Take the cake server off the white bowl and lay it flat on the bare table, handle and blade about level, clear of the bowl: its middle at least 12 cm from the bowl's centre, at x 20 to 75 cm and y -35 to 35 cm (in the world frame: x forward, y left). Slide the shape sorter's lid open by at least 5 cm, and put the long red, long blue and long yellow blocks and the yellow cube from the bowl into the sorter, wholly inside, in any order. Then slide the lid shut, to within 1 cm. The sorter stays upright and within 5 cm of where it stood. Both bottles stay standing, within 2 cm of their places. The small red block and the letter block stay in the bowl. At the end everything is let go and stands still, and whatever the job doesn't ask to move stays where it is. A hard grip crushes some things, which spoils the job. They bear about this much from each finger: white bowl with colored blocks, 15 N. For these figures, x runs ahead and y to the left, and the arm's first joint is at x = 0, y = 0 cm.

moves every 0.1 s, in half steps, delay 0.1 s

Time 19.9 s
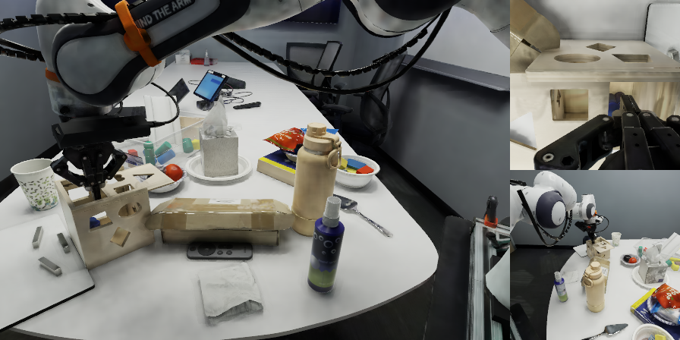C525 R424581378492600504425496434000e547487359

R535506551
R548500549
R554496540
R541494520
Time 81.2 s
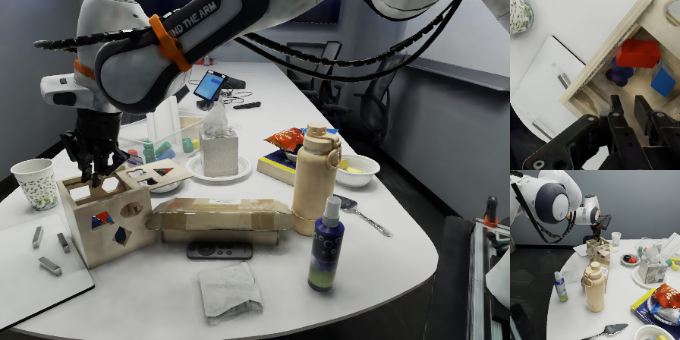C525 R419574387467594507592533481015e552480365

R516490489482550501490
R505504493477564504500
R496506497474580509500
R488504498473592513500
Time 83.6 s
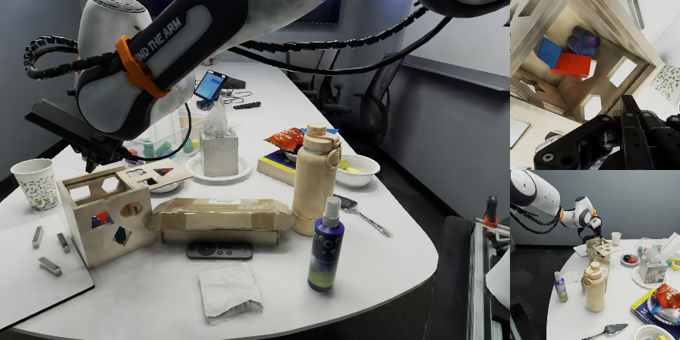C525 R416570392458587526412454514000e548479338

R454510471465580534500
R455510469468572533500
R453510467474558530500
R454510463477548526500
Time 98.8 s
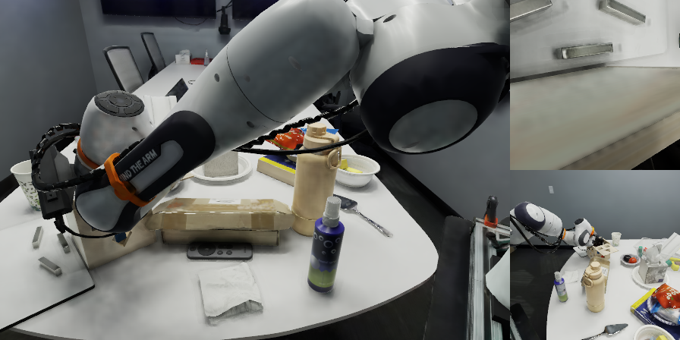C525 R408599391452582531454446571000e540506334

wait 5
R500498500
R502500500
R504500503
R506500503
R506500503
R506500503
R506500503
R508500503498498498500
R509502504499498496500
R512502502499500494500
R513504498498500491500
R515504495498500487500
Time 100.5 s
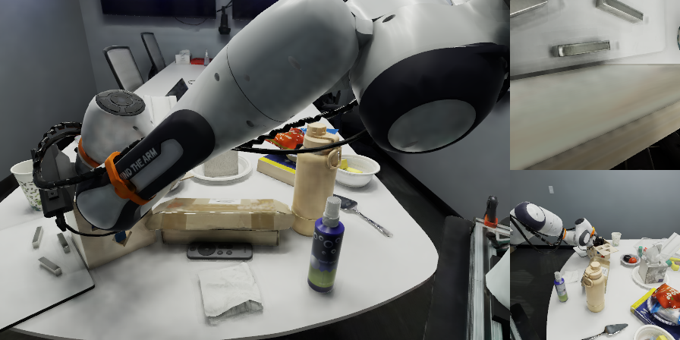C525 R409599392452582531454446571000e540506334

R517504495496500487500
R515500495497500485500
R515498497499500486500
R515498497499502486500
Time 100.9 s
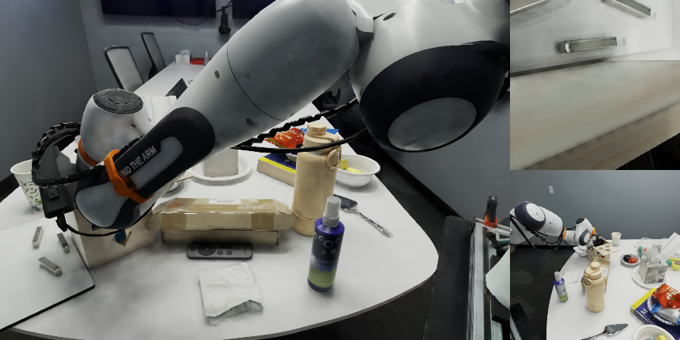C525 R410600392455584530453449572000e540505334

R515500497499502486500
R513500496499502486500
R513500496501502484500
R513502496501502486500
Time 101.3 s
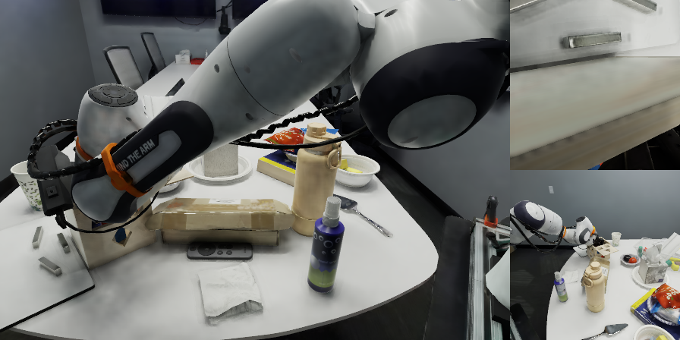C525 R411600391459586529451452573000e540505334

R513502498500502488500
R510502500502502490500
R510502500502502490500
R508502499502502490500
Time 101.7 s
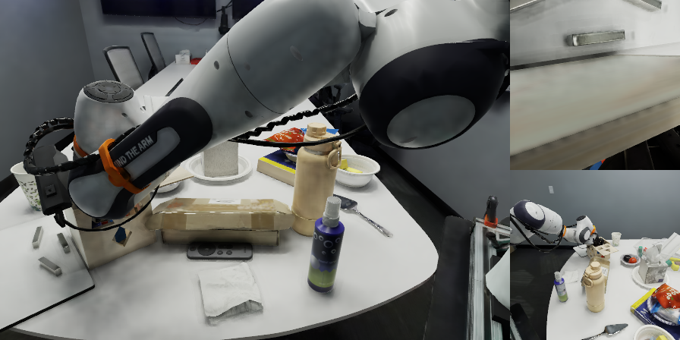C525 R412600391461588528450454574000e540505334

R508502499501502492500
R508502501503502492500
R506500501503502494500
R504500501
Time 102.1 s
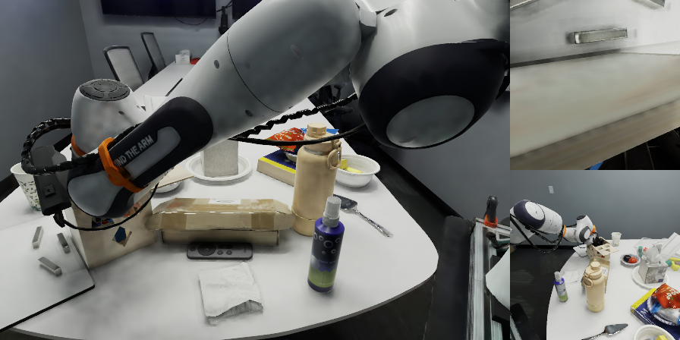C525 R413600391463588529449455573000e540505335

hold
hold
hold
hold
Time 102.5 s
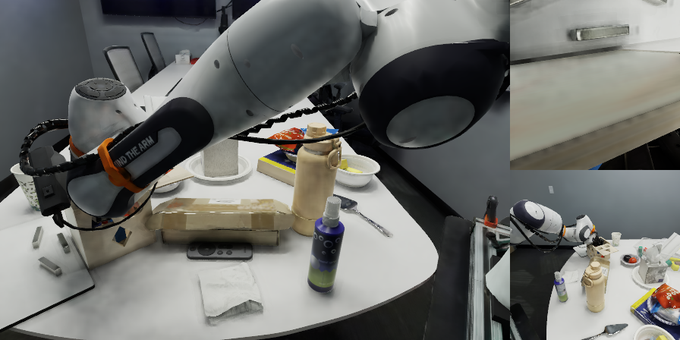C525 R413600391465589529449455573000e540504334

hold
R496492499
R492482499
R488468498499500506500
R485456495500500510500
R485440493499500514500
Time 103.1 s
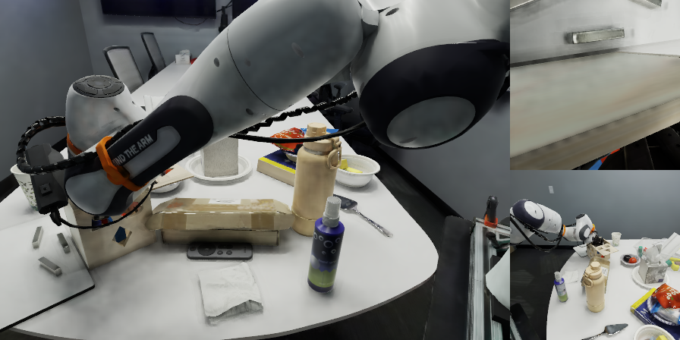C525 R412598391464588530449455573000e540504334

R485428491499500518500
R492418490498500520500
R501414492498500520500
R510410492497500514500
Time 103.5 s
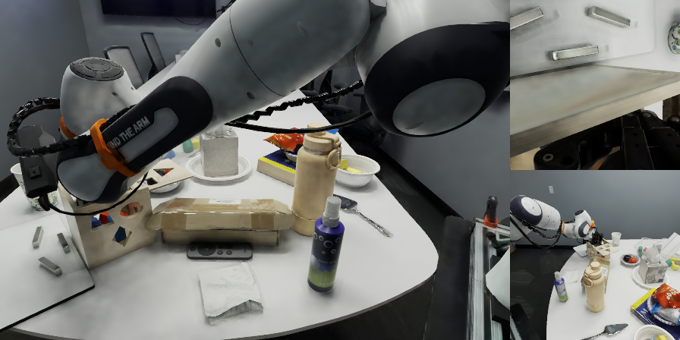C525 R408589390457585531453450572000e541500333

R518406493496500509500
R520418493497498506500
R521432496
R523460496
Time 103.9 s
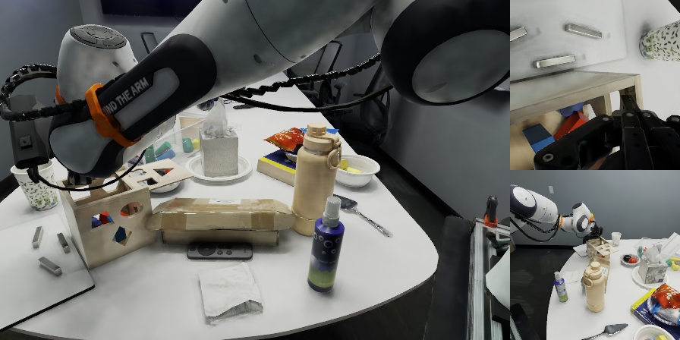C525 R407576390453583531456448573000e543493332

R523482496
R521496496
R519500495
R517498495
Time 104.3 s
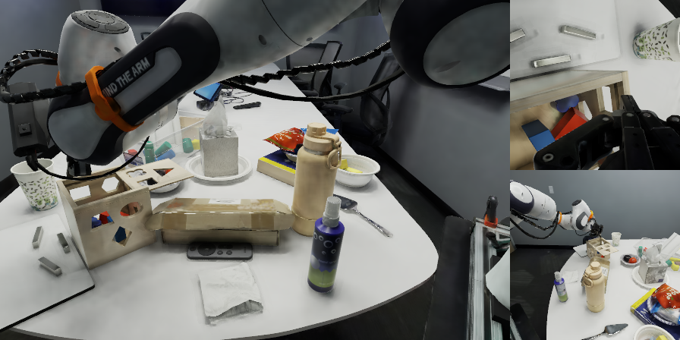C525 R408572390453583531457448573000e544489331

R513494494
R507492495
R503494496
R498498498
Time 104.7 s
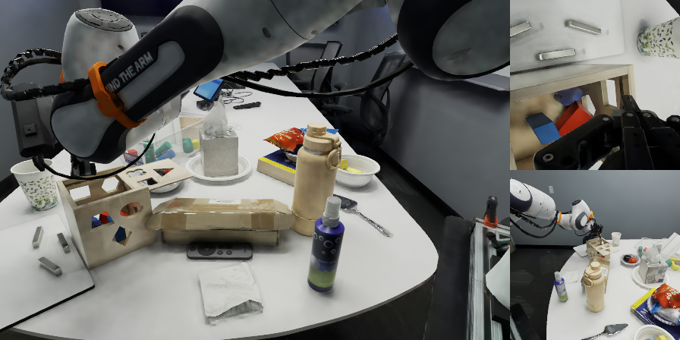C525 R410572390454583530455448573000e545487330

R496500499
R494502499
R494504499
R494502499
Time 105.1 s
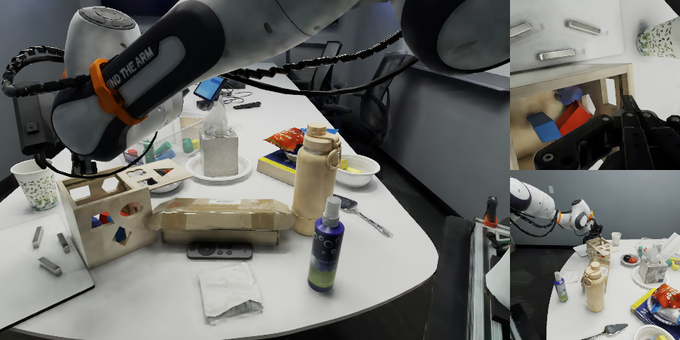C525 R410572390453583530455448573000e545487330

R494502499
R496502501
R495502503
R495502503
R495502503
R499508506496504501500
R500514510493506505500
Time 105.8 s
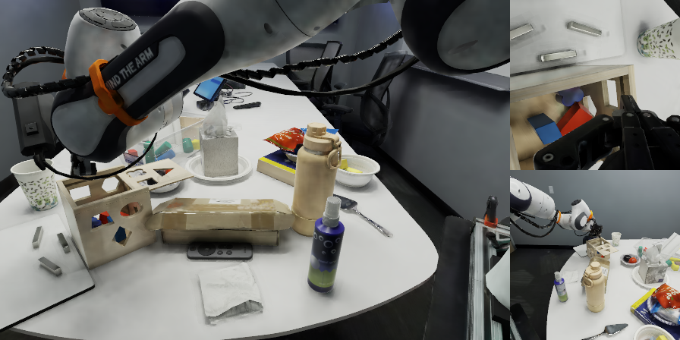C525 R410572389453583529455449573000e545487330

R505528515489510506500
R509542518486512508500
R510548514491508504500
R509552508495504503500
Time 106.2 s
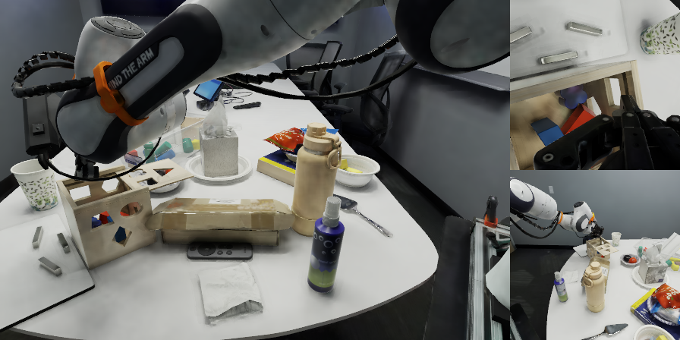C525 R411576391451583526460452578000e545487332

R504538503
R502524498
R500512500
R500504502
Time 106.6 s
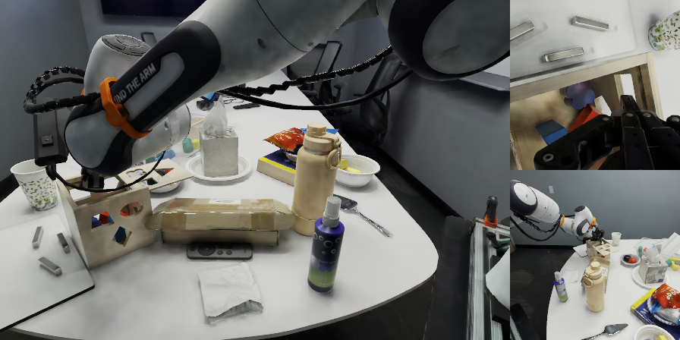C525 R412581391451583525461453579000e544489334

R500502502
R502504502
R502504502
R502504502
R499514504
R497524504
R495534503
R493542503
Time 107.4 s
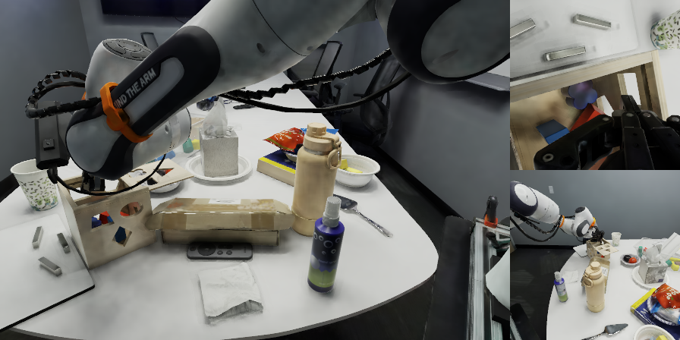C525 R412583391451583526461453579000e543490333

R491544502
R487544502
R486542501
R484540501
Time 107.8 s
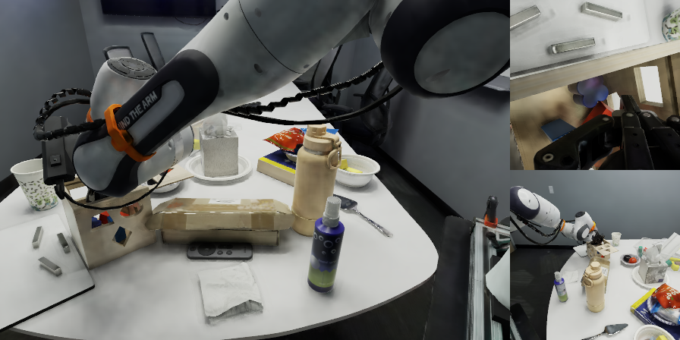C525 R413589392452584526461453579000e542493334

R482536499
R480534498
R480528500
R482524501
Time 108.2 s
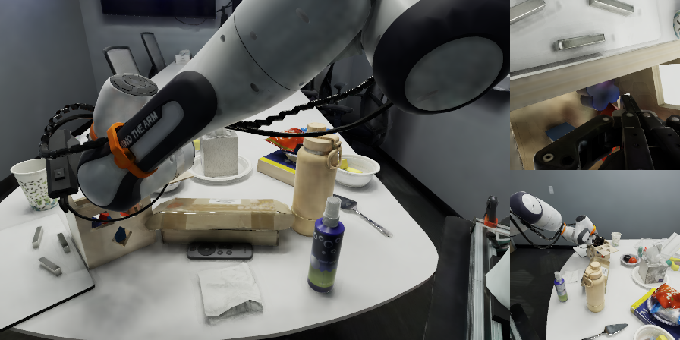C525 R413595392452584526461453579000e541497334

R483518503
R483516503
R484510501
R484504499
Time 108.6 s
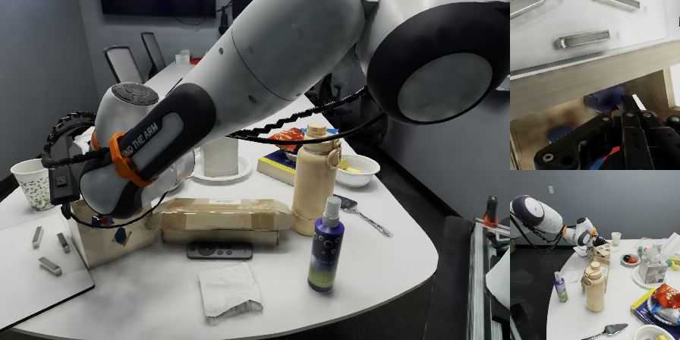C525 R413598392452584527461452579000e541500335

R484502497
R484500497
R486500497
R486502497
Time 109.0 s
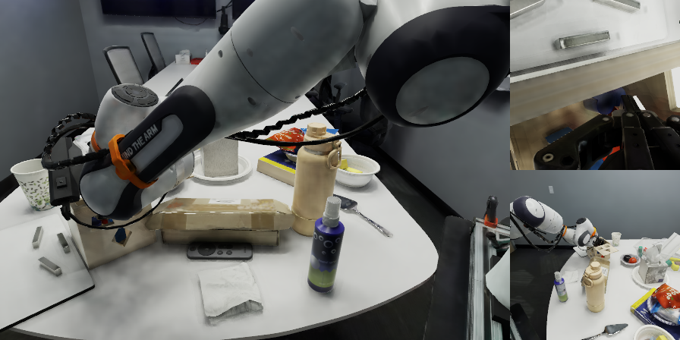C525 R412598392452583527461452579000e541500335

R490502500
R492502501
R496502499
hold
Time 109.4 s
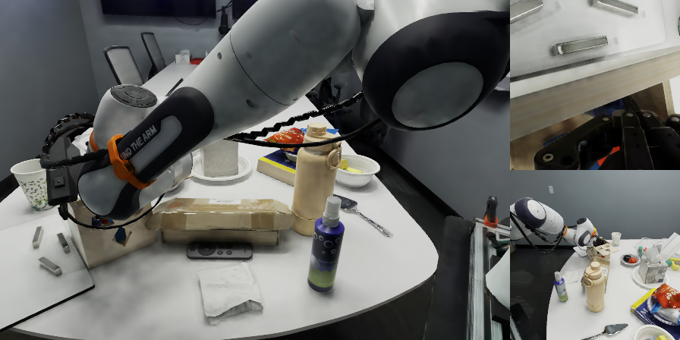C525 R411598392451583526461452579000e540501336

hold
hold
hold
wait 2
R504500501
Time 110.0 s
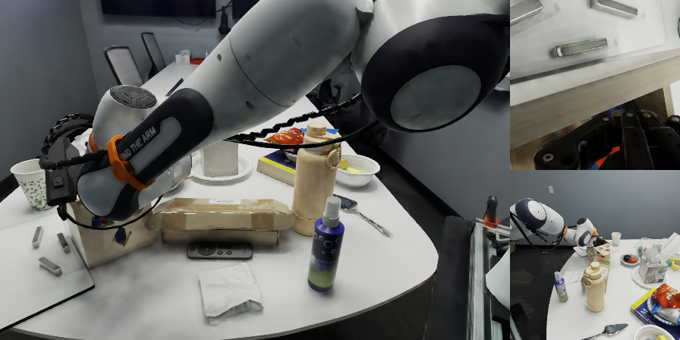C525 R411599392450583526461452579000e540502336

R506500501
R506502501
R508502503
R509502504
R509502504
R511502504
R511502504
R512502502
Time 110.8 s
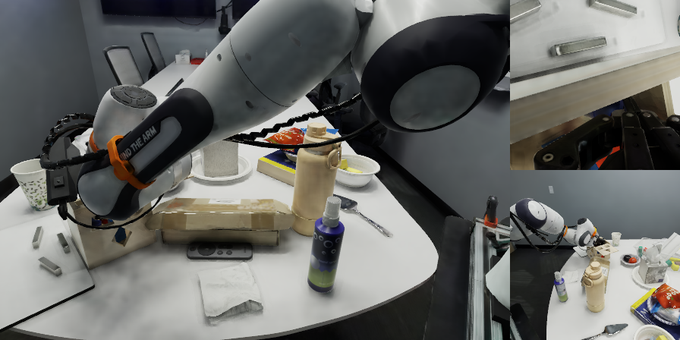C525 R411599393451583526462452579000e540502336

R510502502
R512502500498500498500
R512502500
R516502501497500495500
R518502501495500493500
R518500499496500491500
R517496497496498491500
R515492497496498491500
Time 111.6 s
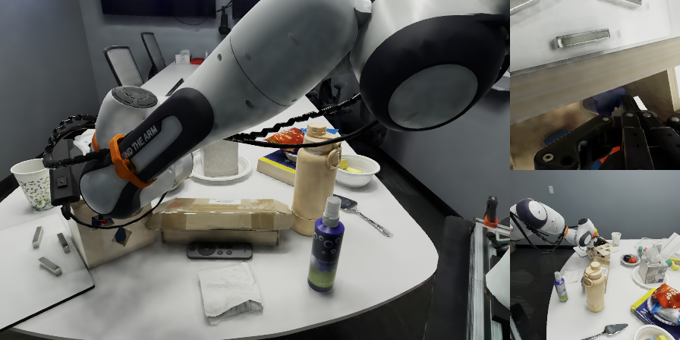C525 R412600393453584525461454580000e540502337

R517492497496498491500
R517492497496498491500
R516492499496496491500
R516492499496496491500
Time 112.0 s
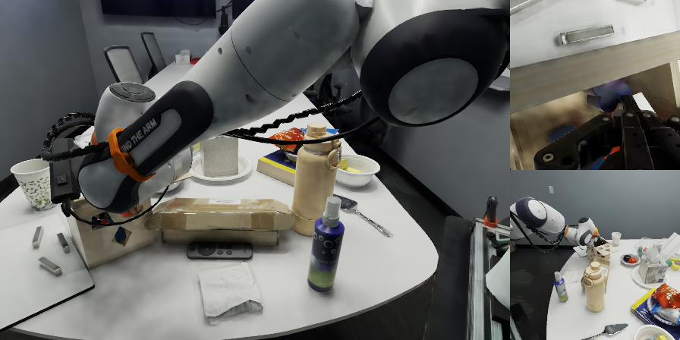C525 R414601393455586523460458581000e540501337

R514492499498496491500
R511492498499496494500
R509492498501496496500
R506490499501496496500
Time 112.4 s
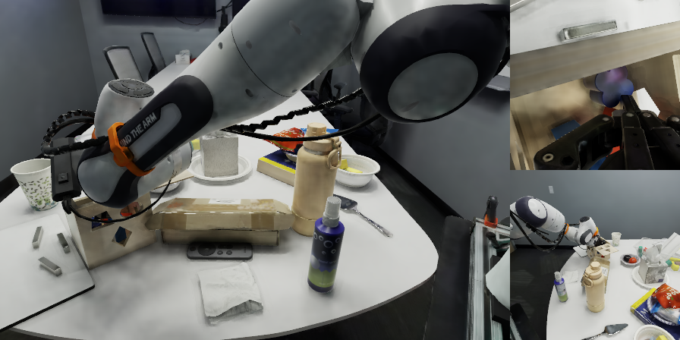C525 R415601393457588522460460582000e541500338

R506490499
R506490499
R506492501
R506496503
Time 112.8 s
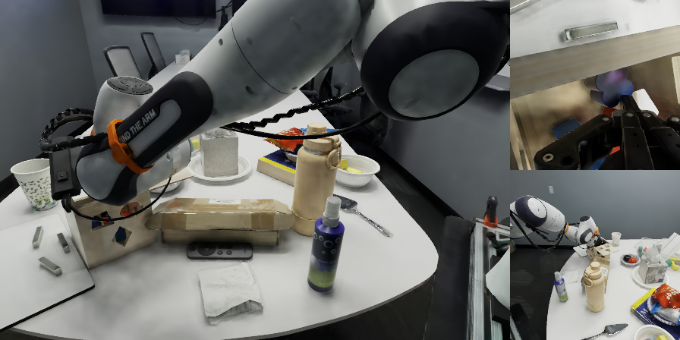C525 R415600393458588521458461582000e541499338

R506500503
R506502501
R504502499
R500502498
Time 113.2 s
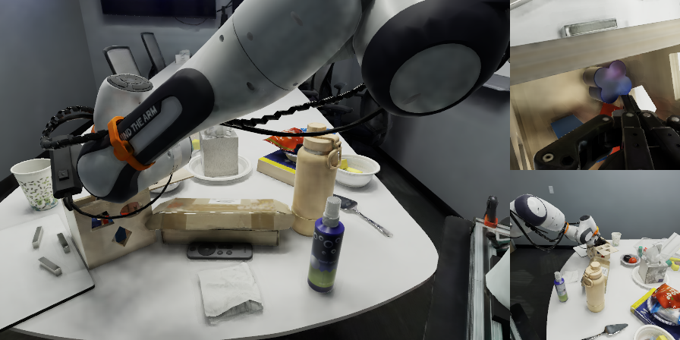C525 R415599393459589521457461581000e541498338

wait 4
R496490501
R492482499
R492462499
R492448499
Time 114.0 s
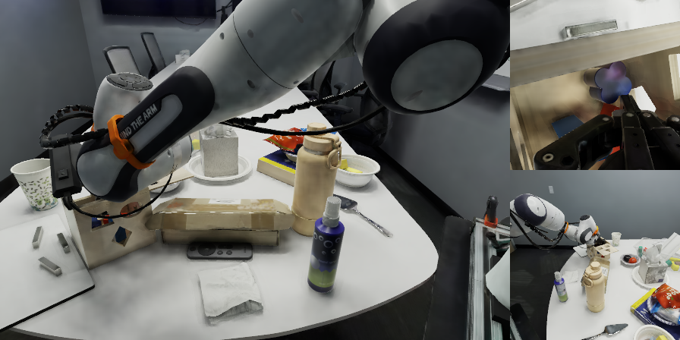C525 R415598393458588521457460581000e541497338

R496430499
R502418502
R508408503
R510404502
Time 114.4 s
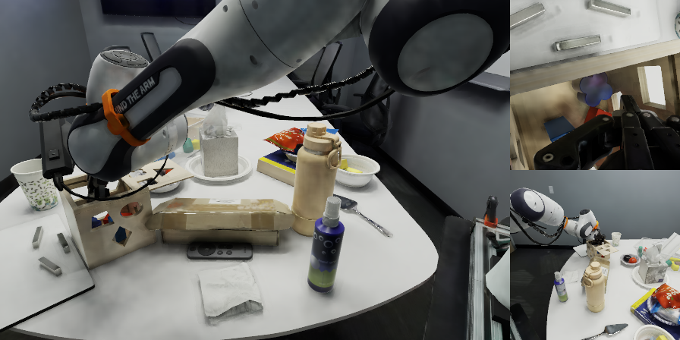C525 R413588393457588520457460581000e542493338

R512404500
R514406501
R530424505501500496500
R543442512501500494500
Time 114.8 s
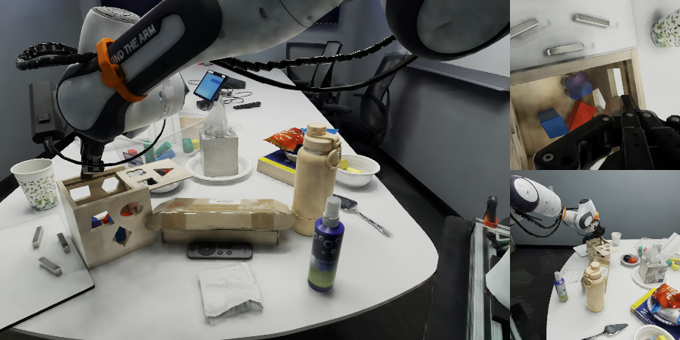C525 R413573393457588520456460581000e545484337

R578454529501492492500
R608456542504488489500
R639456554506482487537
R656452559506478487537
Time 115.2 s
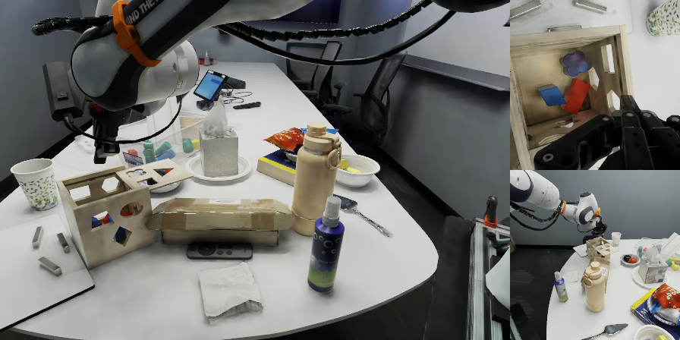C525 R422567397460590519451462578002e551475338

R666454559508476489534
R670456560508474491525
R670462562508474491516
R669464564508474491507
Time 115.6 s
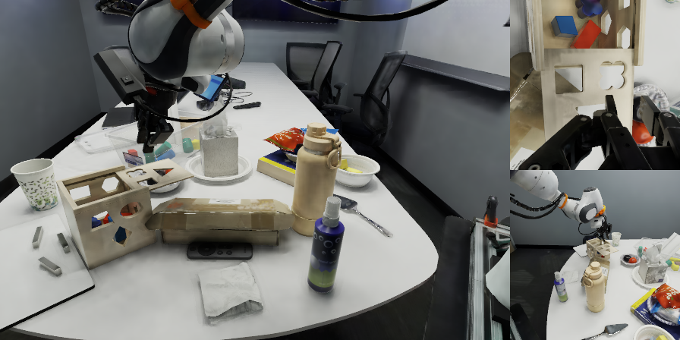C525 R444562406464592517439463570034e562460341

R666466569510474492500
R664466571510472492500
R661468574509472494500
R659470578509472494500
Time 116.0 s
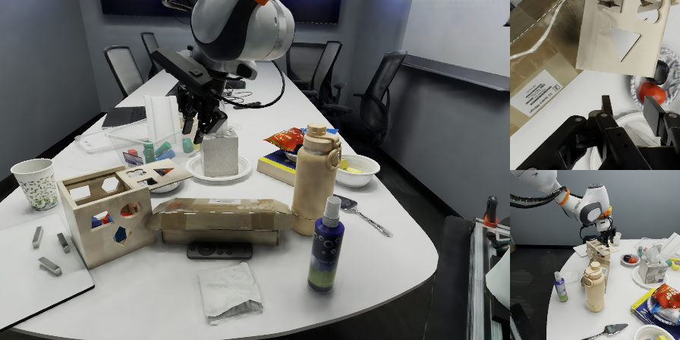C525 R469559415469594515426466558038e576448346

R658472582511470494500
R655472583511470494500
R653476585511470494500
R653478587511470494500
